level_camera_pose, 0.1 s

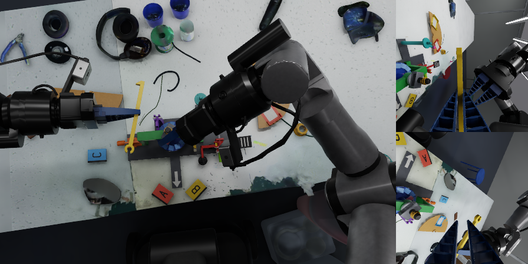R -68 572 80, -72 60 -33, -41 -77 -49, 15. L -138 583 140, 96 26 10, 26 -97 3, 8. Camera 859, 0 99 17, 100 0 0
R483643270428560467459423451015 L465646285596526510526403503008

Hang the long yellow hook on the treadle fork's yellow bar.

R476644267412524460486404475014 L465646285596526510526403503000
